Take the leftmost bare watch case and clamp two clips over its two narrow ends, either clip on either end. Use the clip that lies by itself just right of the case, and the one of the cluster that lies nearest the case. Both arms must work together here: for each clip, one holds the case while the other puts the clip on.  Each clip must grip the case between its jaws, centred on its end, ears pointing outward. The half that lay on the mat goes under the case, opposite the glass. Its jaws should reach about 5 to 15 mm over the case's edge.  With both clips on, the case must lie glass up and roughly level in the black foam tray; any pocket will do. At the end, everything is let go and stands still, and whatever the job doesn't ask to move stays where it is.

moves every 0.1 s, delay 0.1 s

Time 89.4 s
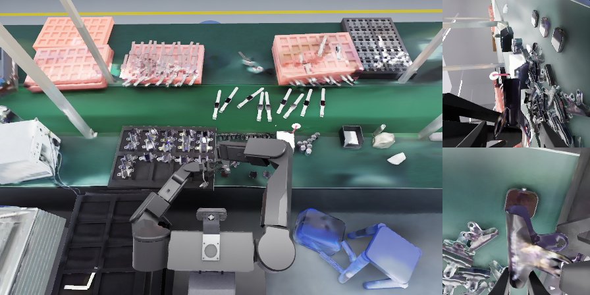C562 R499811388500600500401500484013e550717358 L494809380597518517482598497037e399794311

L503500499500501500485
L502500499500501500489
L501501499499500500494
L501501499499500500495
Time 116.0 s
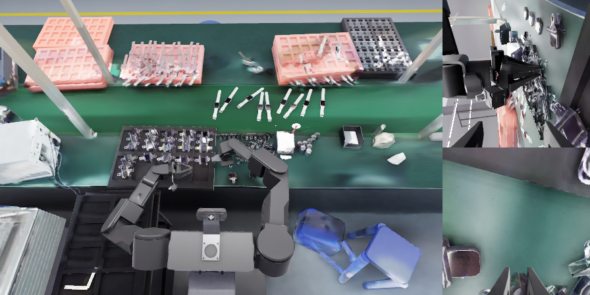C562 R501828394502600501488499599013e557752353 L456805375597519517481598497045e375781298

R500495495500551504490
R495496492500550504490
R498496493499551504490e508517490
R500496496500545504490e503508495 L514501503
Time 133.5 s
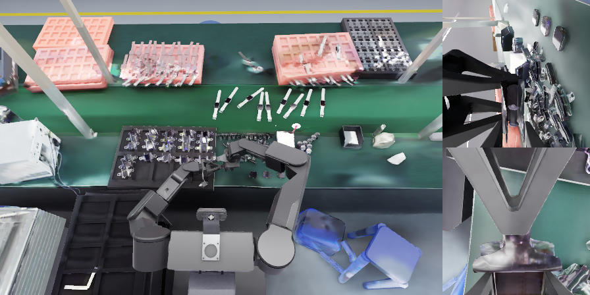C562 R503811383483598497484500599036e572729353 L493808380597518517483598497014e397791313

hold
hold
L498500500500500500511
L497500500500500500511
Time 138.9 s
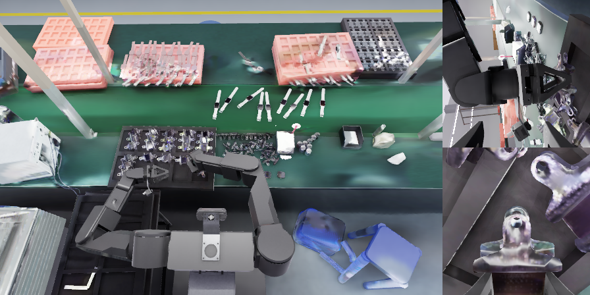C562 R463828384500600499583500556036e527747355 L428794365597518517482598497045e359764285

R501509501
R501507503
R502508502
R501508501
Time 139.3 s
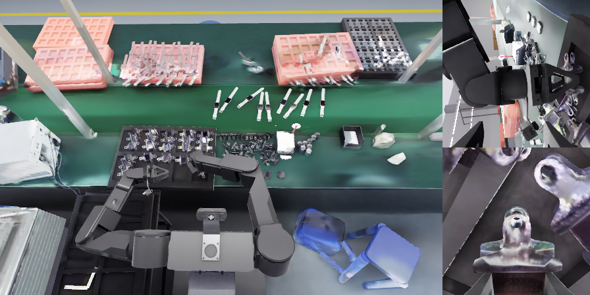C562 R463831384500600499583501555036e525749354 L428794365597518517482598497045e359764285

R501507501
R500507502
R500505502
R501502502
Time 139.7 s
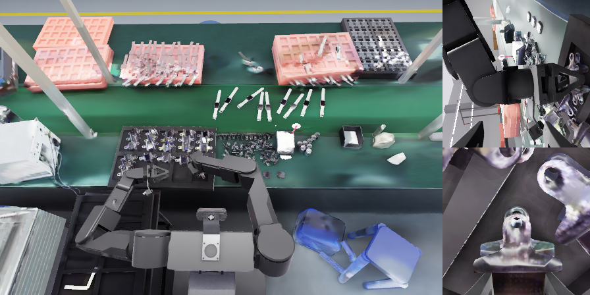C562 R463834384500600499583501555036e525751354 L428794365597518517482598497045e359764285

R501501502
R501501501
R501501502
R501501502
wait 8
R501500500501500500514
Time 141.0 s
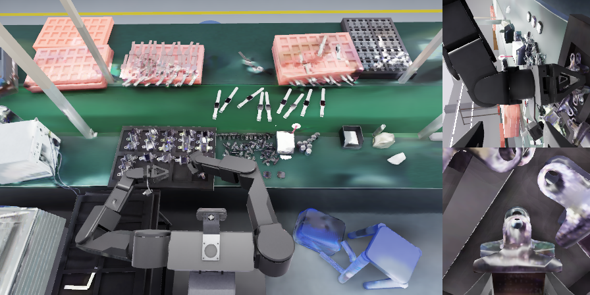C562 R463834384500600499583500556036e524751354 L428794365597518517482598497045e359764285

R501500500501500500514
R501497498499499500511
R501493498
R501479500
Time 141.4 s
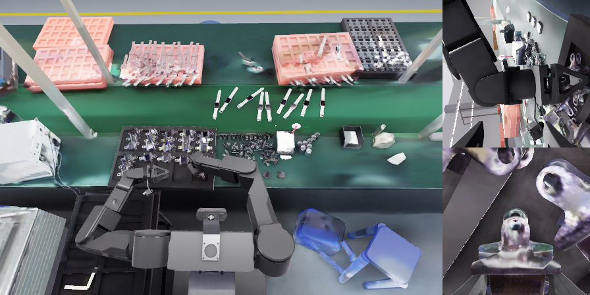C562 R463835385500600500583500556049e524751354 L428794365597518517482598497045e359764285

R499465500
R505453502
R515449502
R513467501
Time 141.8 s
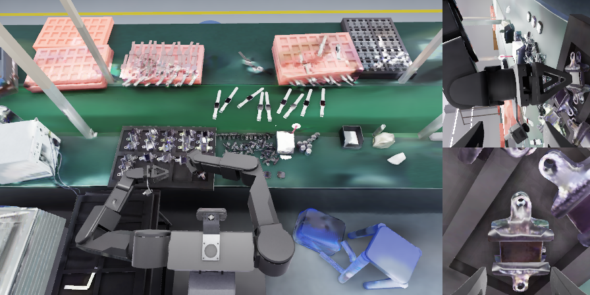C562 R464824383502600499582498557049e527745356 L428794365597518517482598497045e359764285

R503484500
R498494497
R498495497
R499495498
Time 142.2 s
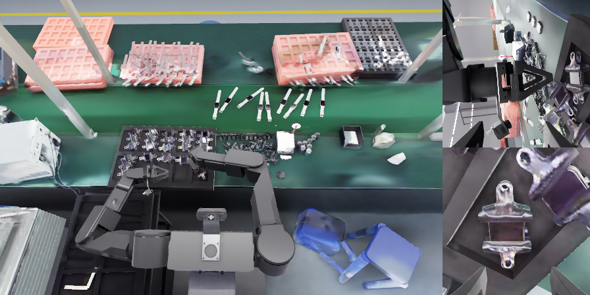C562 R466818384502600501582498557049e531741357 L428794365597518517482598497045e359764285

R499496498
R500496499
R501498500
R502498501
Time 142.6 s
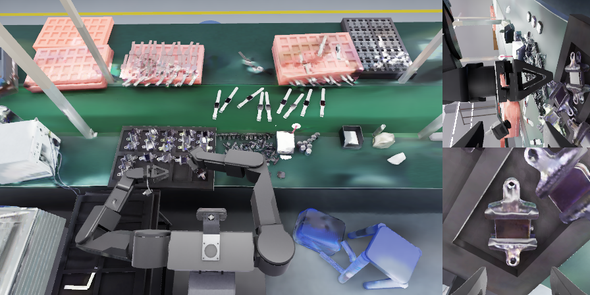C562 R465818383501600500582500557049e531741357 L428794365597518517482598497045e359764285

R503499502
R502499502
R501499502
hold
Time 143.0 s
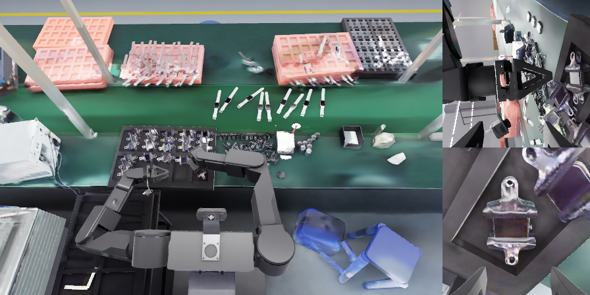C562 R466818383501600499582500557049e532741357 L428794365597518517482598497045e359764285

hold
hold
hold
hold
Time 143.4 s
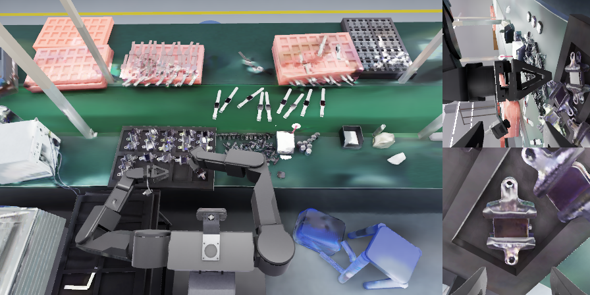C562 R466818383501600499582500557049e532741357 L428794365597518517482598497045e359764285

hold
hold
hold
hold
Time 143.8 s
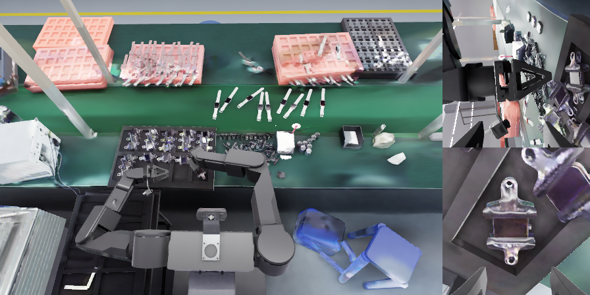C562 R466818383501600499582500557049e532741357 L428794365597518517482598497045e359764285

hold
hold
hold
hold
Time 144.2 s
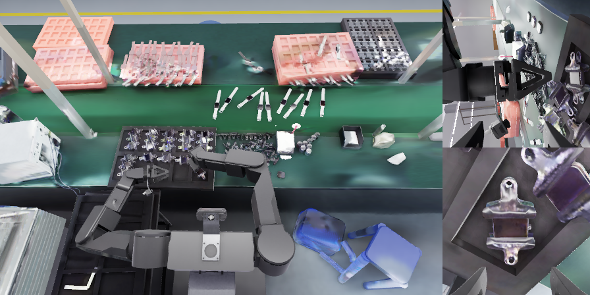C562 R466818383501600499582500557049e532741357 L428794365597518517482598497045e359764285

done
